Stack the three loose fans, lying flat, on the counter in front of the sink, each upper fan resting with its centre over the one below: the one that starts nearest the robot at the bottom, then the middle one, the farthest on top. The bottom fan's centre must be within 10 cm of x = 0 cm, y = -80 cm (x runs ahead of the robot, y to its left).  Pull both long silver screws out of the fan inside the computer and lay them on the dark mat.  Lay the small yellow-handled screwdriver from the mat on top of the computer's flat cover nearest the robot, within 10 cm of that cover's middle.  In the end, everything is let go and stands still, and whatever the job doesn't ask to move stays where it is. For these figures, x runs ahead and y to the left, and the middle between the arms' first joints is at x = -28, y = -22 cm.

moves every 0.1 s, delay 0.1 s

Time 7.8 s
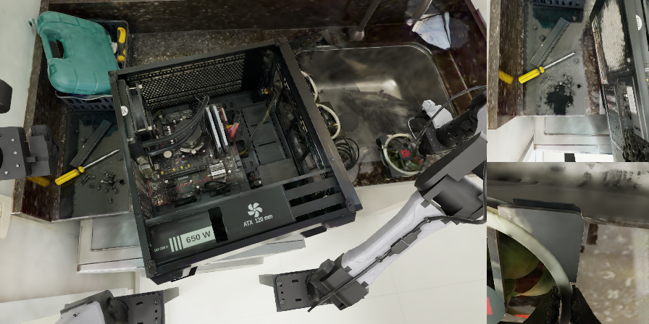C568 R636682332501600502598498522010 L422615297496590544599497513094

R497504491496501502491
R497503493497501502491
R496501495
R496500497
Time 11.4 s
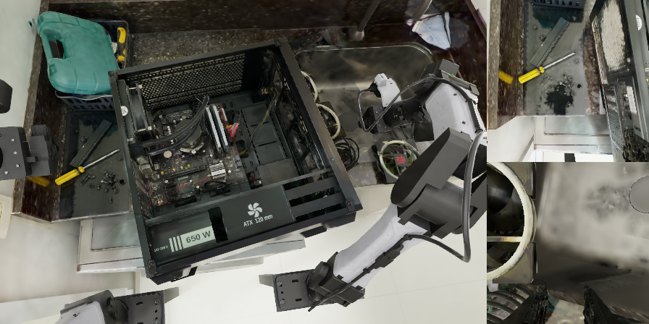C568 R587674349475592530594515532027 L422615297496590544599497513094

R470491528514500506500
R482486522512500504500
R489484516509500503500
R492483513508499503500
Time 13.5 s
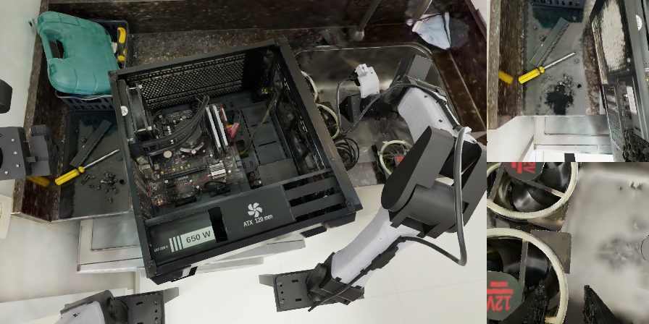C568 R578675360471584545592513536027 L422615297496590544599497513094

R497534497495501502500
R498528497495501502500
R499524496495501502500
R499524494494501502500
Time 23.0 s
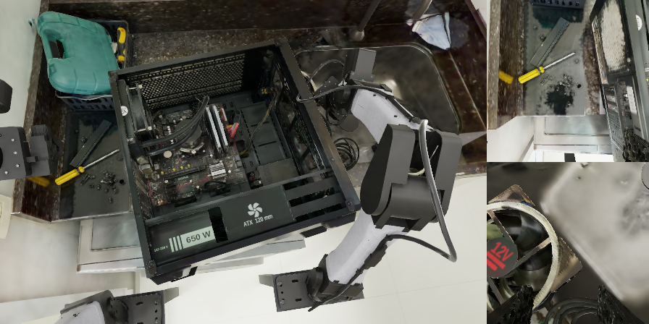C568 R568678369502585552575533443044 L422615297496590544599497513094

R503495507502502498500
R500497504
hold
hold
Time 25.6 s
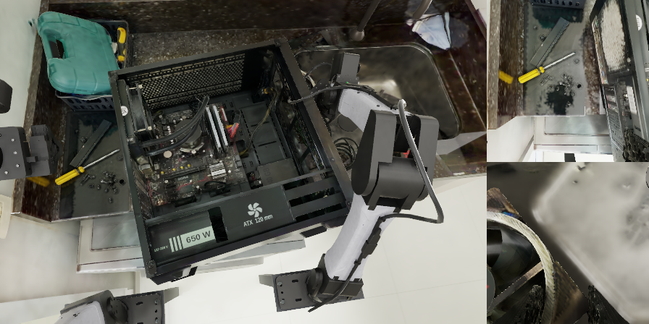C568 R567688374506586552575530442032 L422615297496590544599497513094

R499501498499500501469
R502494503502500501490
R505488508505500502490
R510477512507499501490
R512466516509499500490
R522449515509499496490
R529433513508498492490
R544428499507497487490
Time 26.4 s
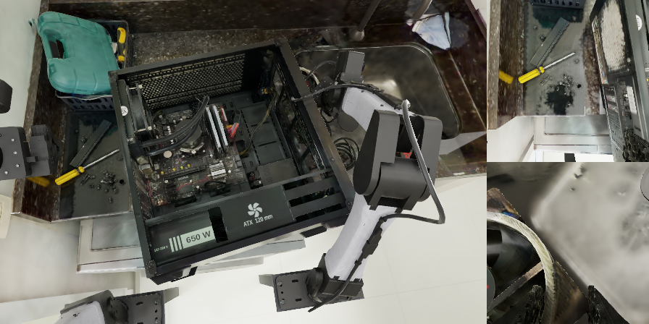C568 R571684376507585553575530441032 L422615297496590544599497513094

R557427485507497483490
R567435470505497481490
R571447460503497480490
R566464449500497482490
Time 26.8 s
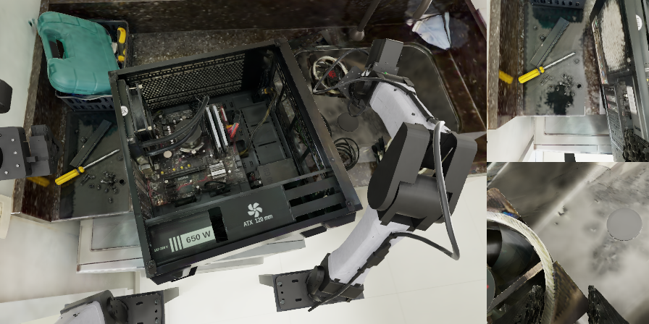C568 R590668370520580557579522442032 L422615297496590544599497513094

R560473445500496484490
R555477443501495487490
R553475445504494489490
R551473449507493491490
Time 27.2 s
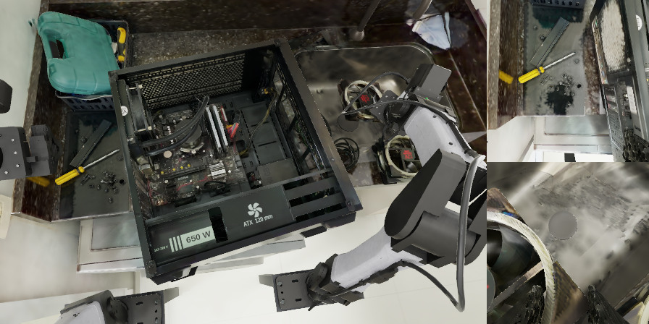C568 R610668348529582549579509439032 L422615297496590544599497513094

R548473451508492492490
R544474453508491492490
R541476455508490492490
R533479463508490493490
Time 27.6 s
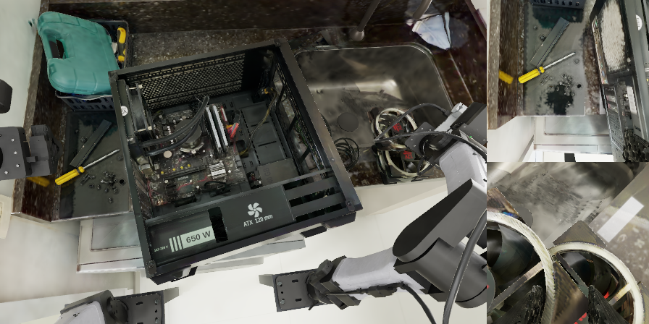C568 R629666325533581549578506437032 L422615297496590544599497513094

R527481471508489493490
R516488485508489494490
R508493494508490494490
R502498502508491494490
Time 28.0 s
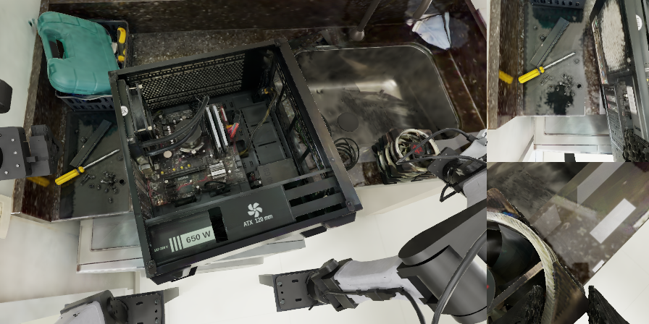C568 R635669316533580550579505439032 L422615297496590544599497513094

R500503506507492495490
R501498508507493496490
R502494508507494496490
R501494507506495497490
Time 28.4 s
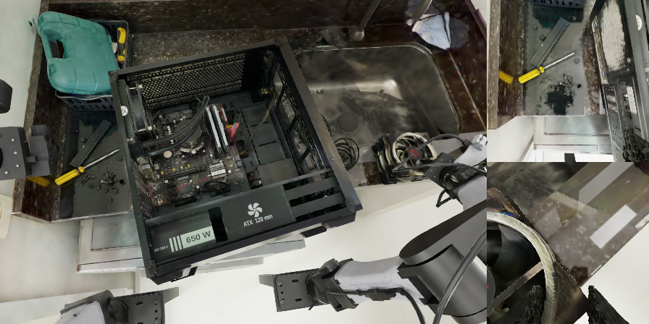C568 R635670317534578552581504442032 L422615297496590544599497513094

R500494507506496498490
R500494507505496498490
R500493506505496498490
R500494506505496499490
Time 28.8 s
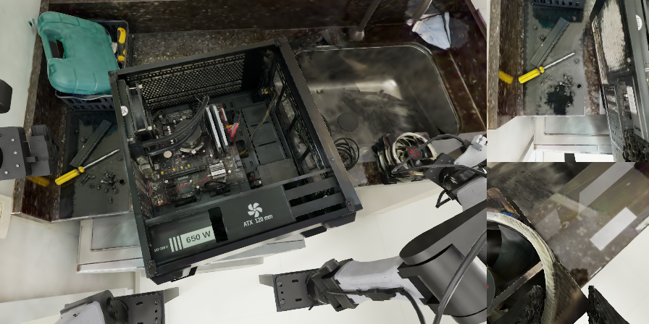C568 R635670317534577554582504443032 L422615297496590544599497513094

R500495504503497499490
R500497501
hold
hold
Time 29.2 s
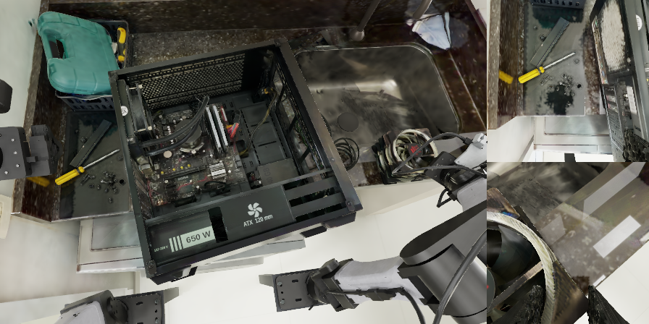C568 R636669319533575558584505445032 L422615297496590544599497513094

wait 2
R500503499
R500507500
R501507500
R501505501
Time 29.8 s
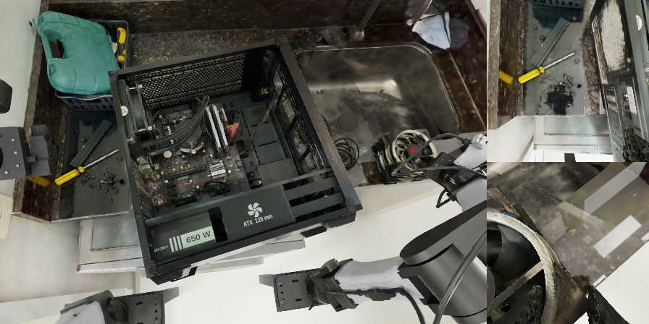C568 R635670318533575558584505446032 L422615297496590544599497513094

R502504501499501499514
R502504501499501499512
R501504500499501500511
R499506499
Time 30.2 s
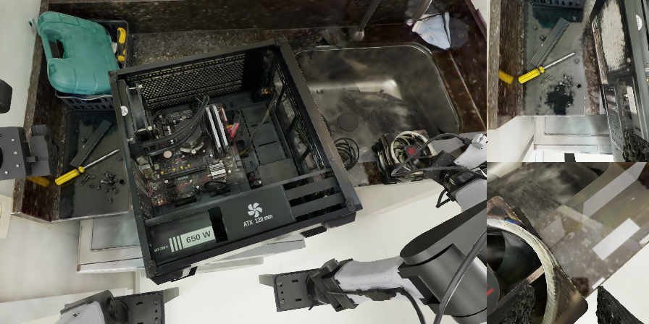C568 R636669319534574559584504446043 L422615297496590544599497513094

R498507498
R499507498
R499500497 L499503501499501501460
R499491496 L498507502498503502460
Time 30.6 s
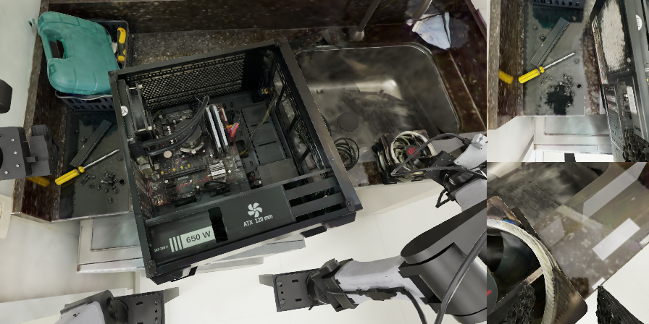C568 R636670319534574558584505446043 L422615297496590544599497513076

R498475494 L496514503497506503460
R497459493 L494521505495509505472
R498441494 L490533509493515508482
R498430493501501497500 L486542513491520511495
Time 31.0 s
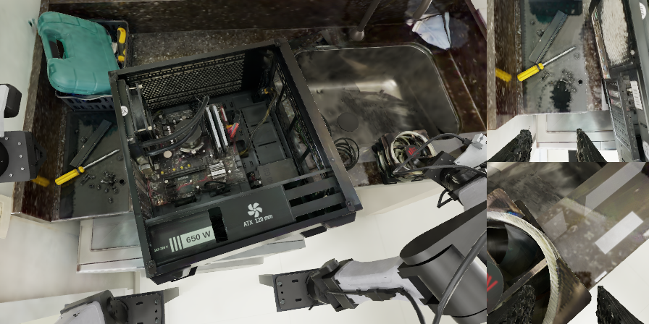C568 R635665318532576557584506446043 L422620297498591540600500506029

R497442491 L481555516488527515500
R494458489 L477561519487531518500
R494477489497500501500 L475563520486534520500
R494485491 L474562521487536521500
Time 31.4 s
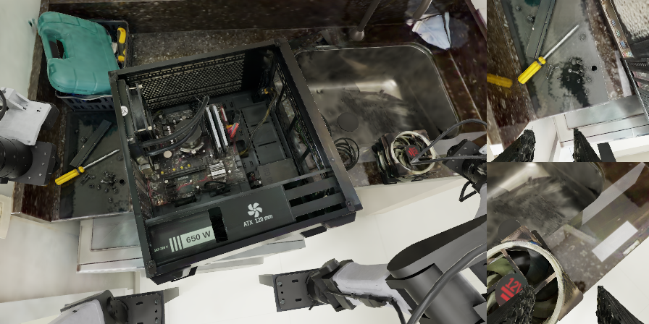C568 R635652318533575558584505445043 L418640300496596526597509478029

R497485492 L474562521487537521500
R499483494 L475563521486538521500
R501481495 L477559520487536520500
R501481496501500497500 L478554519488533519500
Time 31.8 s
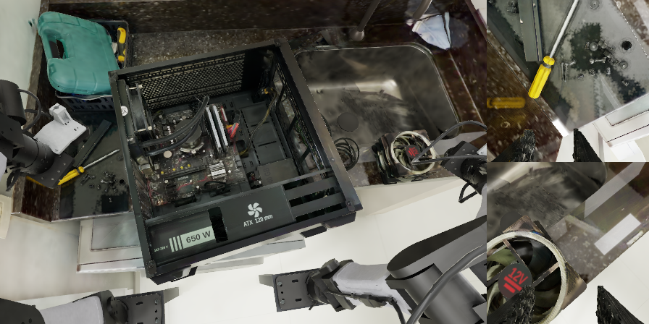C568 R634653317531577556584506445043 L412660305488598514581518444029

R501482497501500497500 L481541514491527516500
R500488498 L484531512493521513500
R500495499 L488521508495515510500
L491517505495512508500
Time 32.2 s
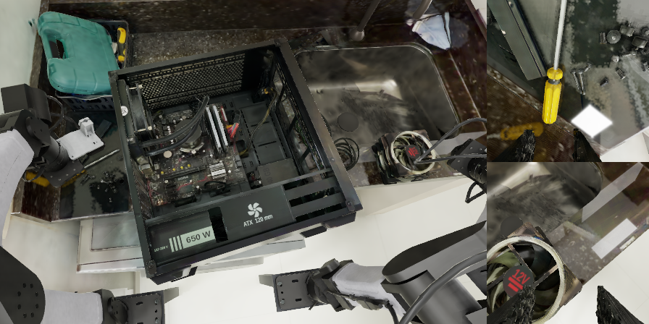C568 R634648316533575557584504446043 L407671310479597512564523427029

R501502500 L495513500496508505500
L497510498496505504500
L498508496496503502500
L499507496496502502500
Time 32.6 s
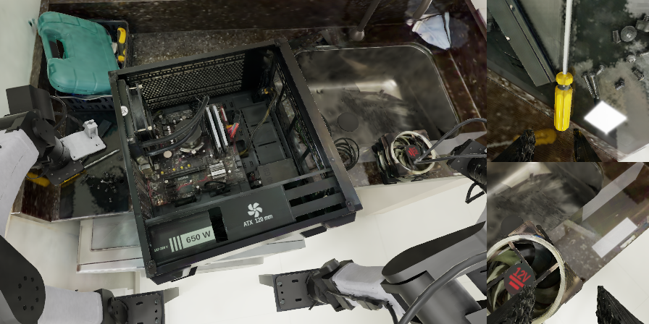C568 R634648316533575557584505446043 L406672311476596513560525424029

R501502500 L500507495496502502500
R501502500 L500507495495502501500
R501502500 L500507495496501501500
L500505496497501500500
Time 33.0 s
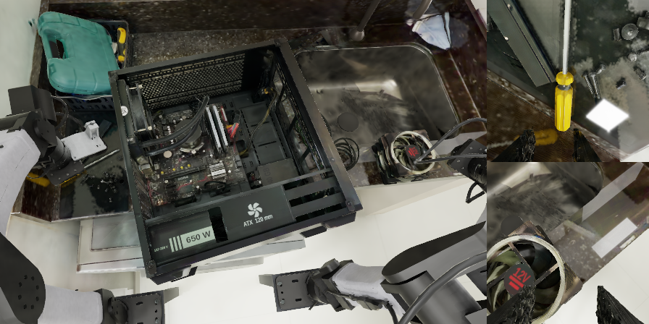C568 R634648316533575557584505446043 L406674311475596511558524422029

L500502497
L501500498
L501500498
hold
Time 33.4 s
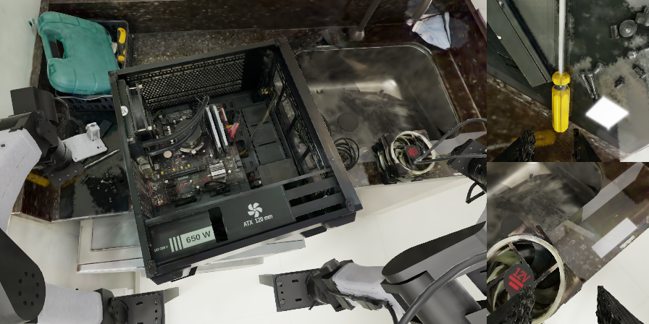C568 R634648316533575557584505446043 L406674310475596510558523422029

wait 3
L498505499
L495511499
L492517499
L491521502501501500500
L490521504
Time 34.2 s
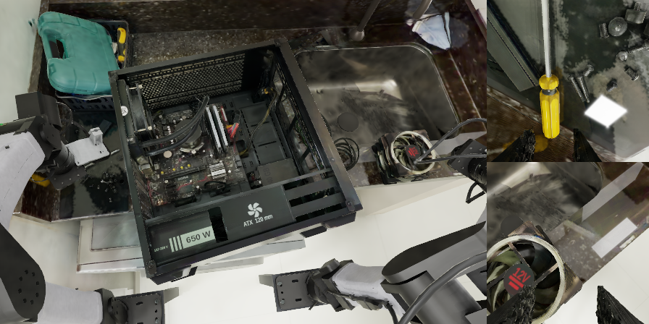C568 R634648316533575557584505446043 L406679308476597508556521420029

L489520505
L490517507503499501500
L491516507503499501500
L492510506503499500500
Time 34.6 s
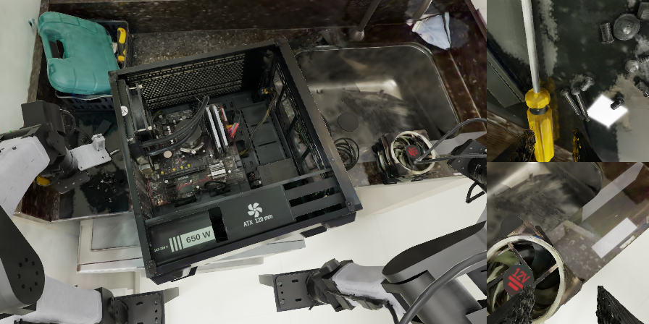C568 R634648316533575557584504446043 L405685309476597508556521420029

L493505505
L494504502
L496502501
L496502501
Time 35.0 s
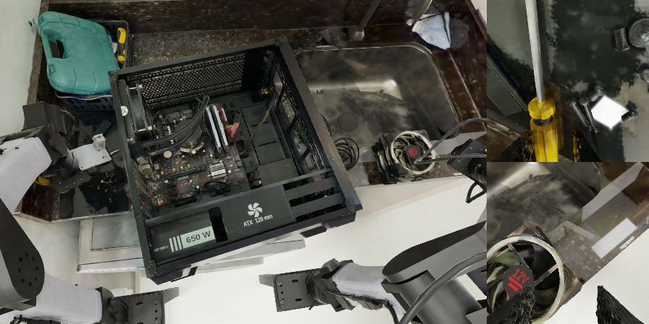C568 R634648316533575557584504446043 L404686310475596509555522420029

L496502501
L497502501
L499502501
hold
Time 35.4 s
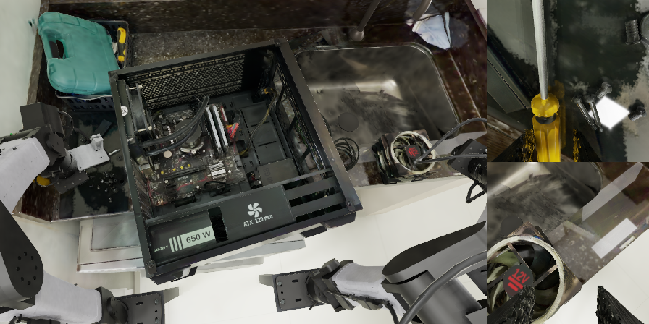C568 R634648316533575557584504446043 L403686310475596510556523421029

hold
hold
hold
L501500500500500500471
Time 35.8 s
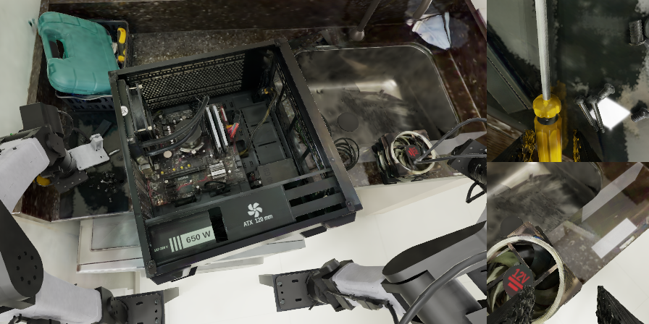C568 R634648316533575557584504446043 L403686310475596510556523421029

L501500500500500500471
L501500500500500500485
L501500500500500500485
L501500500500500500485
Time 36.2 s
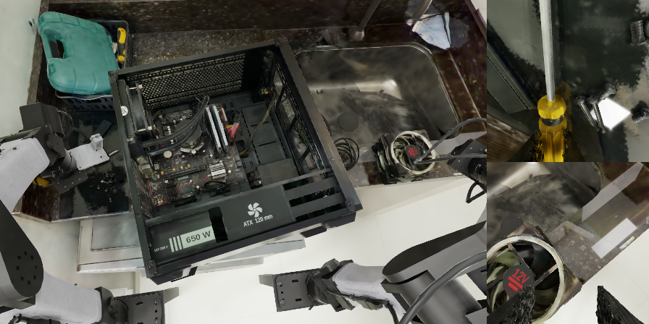C568 R634648316533575557584504446043 L403686310475596510556523421015

L502492499
L503484499
L506467498
L509450496
L512430493503500501490
L514417491506500502490
L519412483506501502490
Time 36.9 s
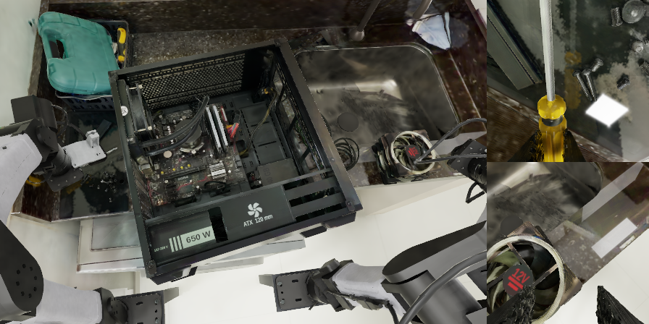C568 R634648316533575557584504446043 L405670308474596512555525421015

L522413474505501502490
L525415469504501502490
L526416466504501501490
L533420465504501501490
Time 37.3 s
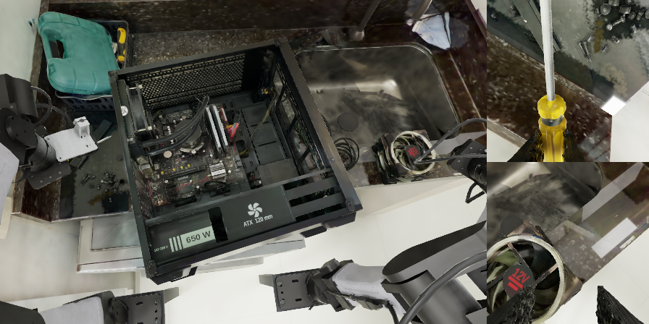C568 R634648316533575557584504446043 L410649304473594519552531421015

L539424463504501500490
L553437462503502498490
L561447461503502497490
L569465463504501495490
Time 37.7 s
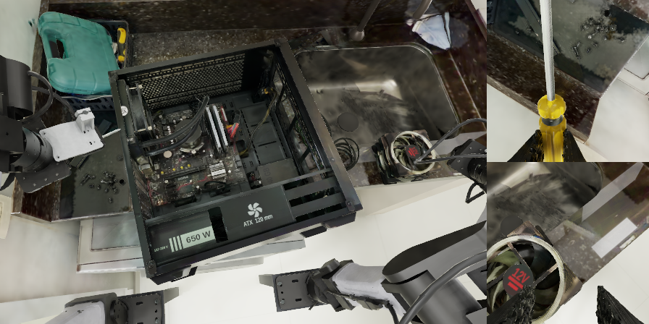C568 R634648316533575557584505446043 L427629298477594526546534418015

L570475466506500494490
L568484471507498493490
L566487476508497493490
L564489480507496492490
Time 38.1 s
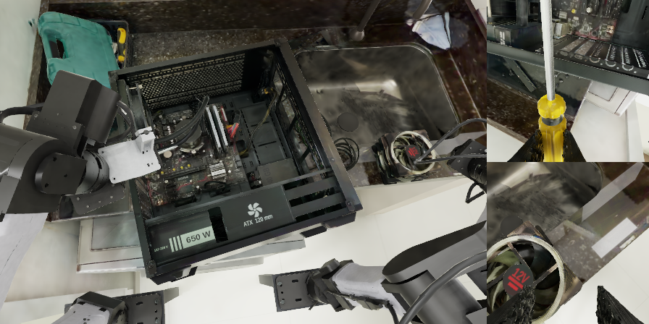C568 R634648316533575557584505446043 L454626290488595529539532413015

L564490484506495492490
L565491488505495492490
L567492491503496493490
L568493492504497493490
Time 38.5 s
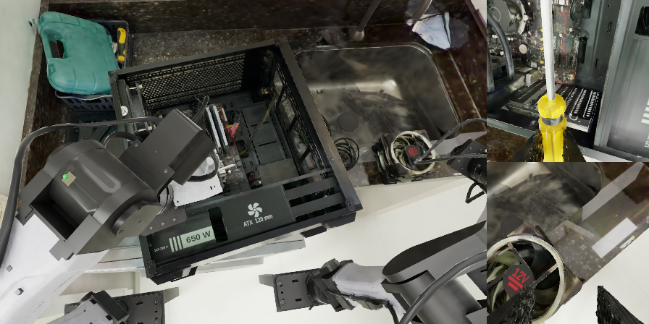C568 R634648316533575557584504446043 L479627284496596529535529411015

L569491493504497492490
L565491494505498492490
L561490496506498491490
L547495497504497494490
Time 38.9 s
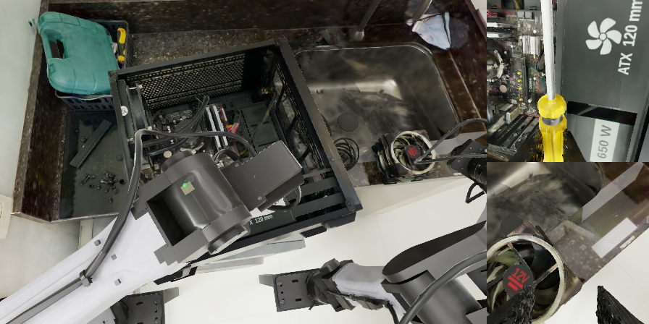C568 R634648316533575557584504446043 L501629280501596528532526409015

L536498500503497497490
L522505503501496501490
L512510503499497504490
L505511501497498507490
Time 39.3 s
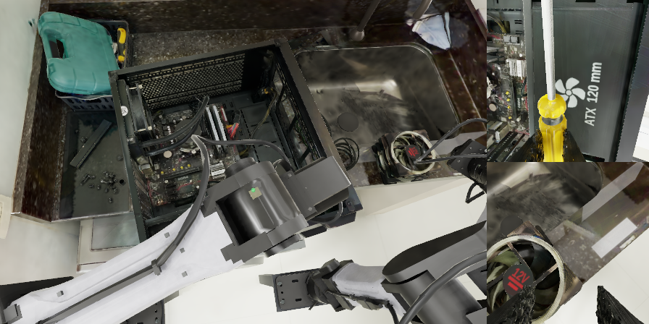C568 R634648316533575557584505446043 L510634279498597525532524408015

L503509501496498508490
L500502499498498505490
L497496497499498503490
L495491496
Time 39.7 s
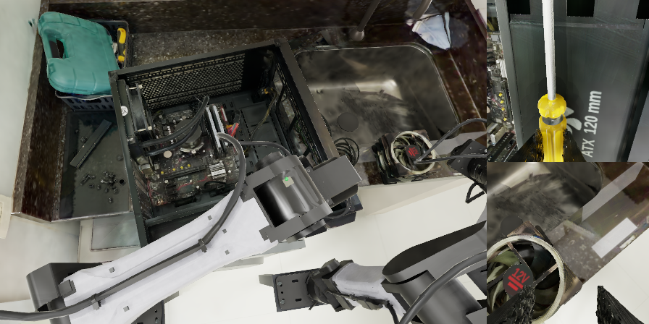C568 R634648316533575557584504446043 L512638281493597522531523408015

L494491496
L496491497
L497491497
L497492498
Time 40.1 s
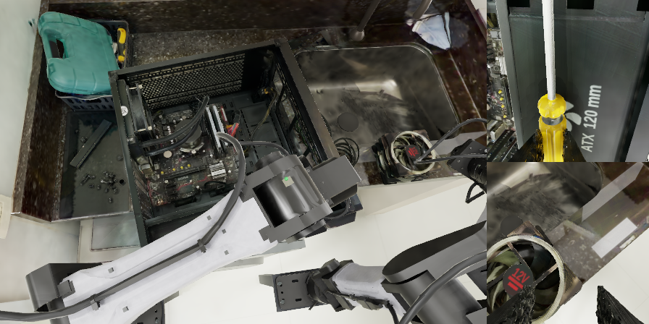C568 R634648316533575557584504446043 L512637280492597522532523408015

L497496497
L496498497
L496498497
L496498498
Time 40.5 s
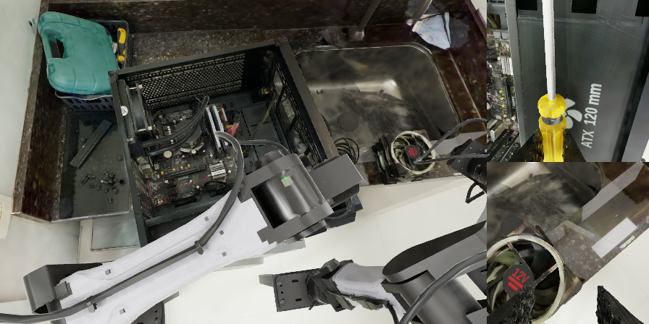C568 R634648316533575557584504446043 L512636280493597522533523408015

L496498498
L495499498
L495500498
L495500498
L495500498
L495500498
L495503498
L495506498
L495506498
L495506499
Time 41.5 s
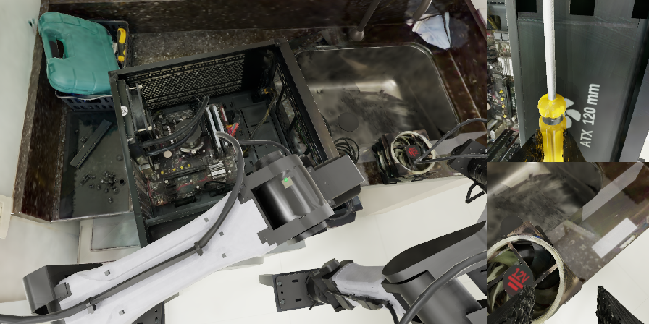C568 R634648316533575557584504446043 L512637280492597522532523408015

L496504499500500501514
L497503499500500501513
L497503500500500501511
L497502500
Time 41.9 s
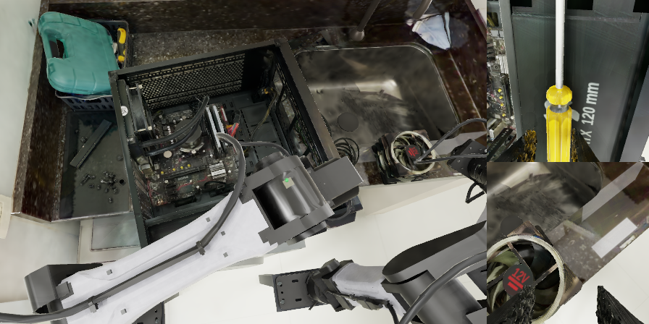C568 R634648316533575557584504446043 L511637280492597522532523408027

L497502500
hold
L500491500503500496500
L502481500506500492500
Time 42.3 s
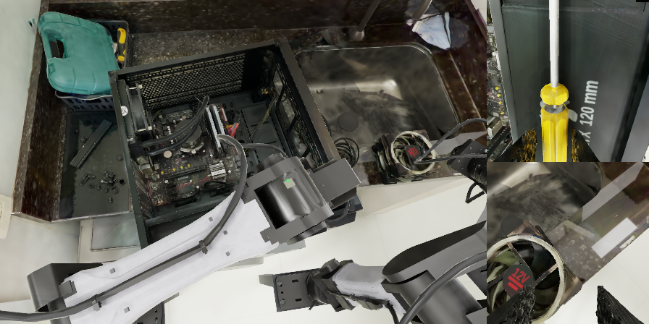C568 R634648316533575557584504446043 L510638279490597521532523408027

L500466502511500486500
L500455504515500482500
L485465524515498491500
L474480544514497501500
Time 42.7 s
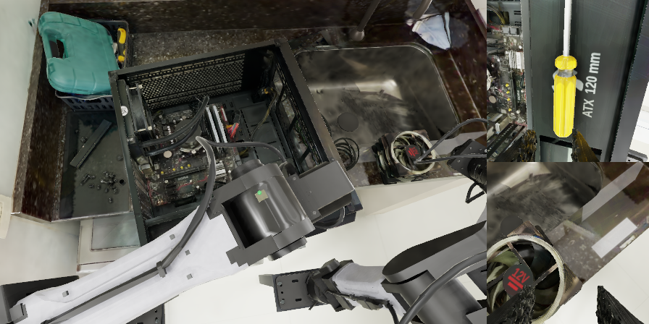C568 R634648316533575557584504446043 L506628278499596529534528410027

L463496561513495512500
L454503570513495519500
L452508569510497523500
L453513568507498526500
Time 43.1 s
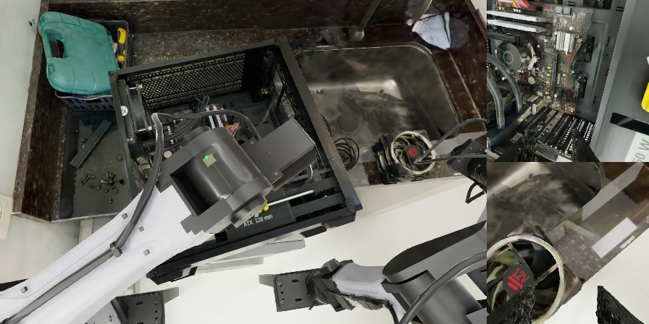C568 R634648316533575557584504446043 L491626295483591538537542417027

L456517563502500524500
L460518559500501522500
L465518555501503515500
L470519554504503509500
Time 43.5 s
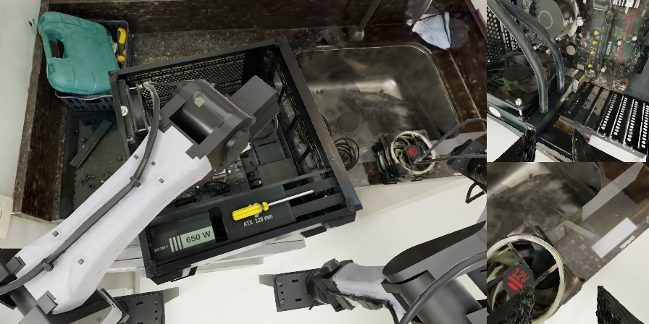C568 R634648316533575557584504446043 L475632309460585534529547417027

L480517549506504504500
L490517547508504501500
L502510540509504498500
L507507534509503497500
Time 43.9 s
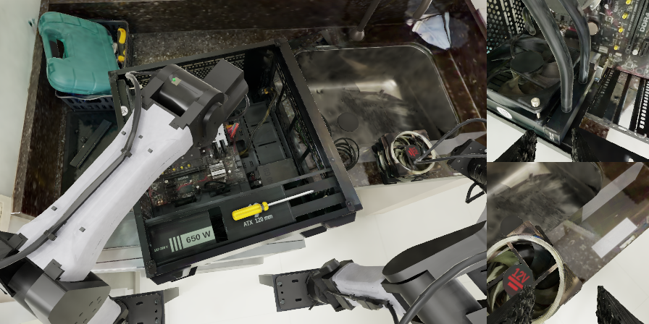C568 R634648316533575557584504446043 L466636316455583533525547415027

L510505529509502497500
L509505527508502497500
L508505526508501497500
L508505525508501497500
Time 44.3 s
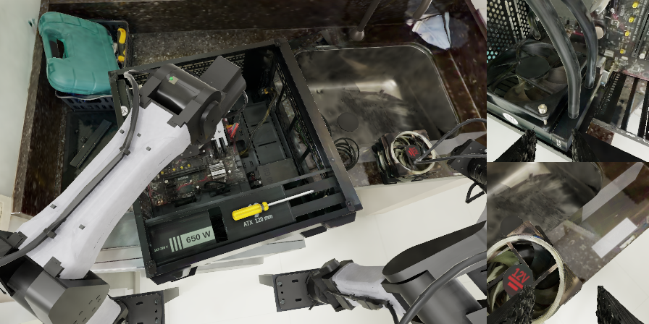C568 R634648316533575557584504446043 L466636318456583535524548415027

L508505523507500497500
L508504519507500497500
L507501515506500497500
L505498510505500497500
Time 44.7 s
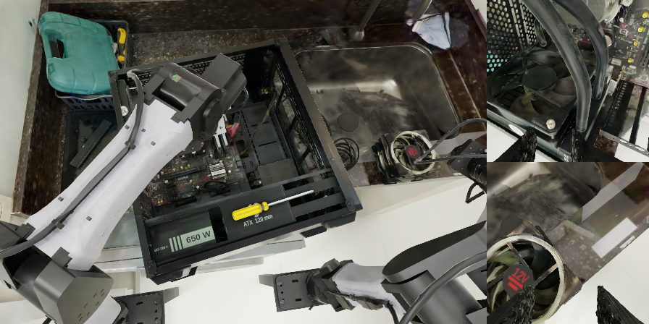C568 R634648316533575557584504446043 L467638321457582537524550416027

L504498507504500498500
L502498504
L501499501
hold
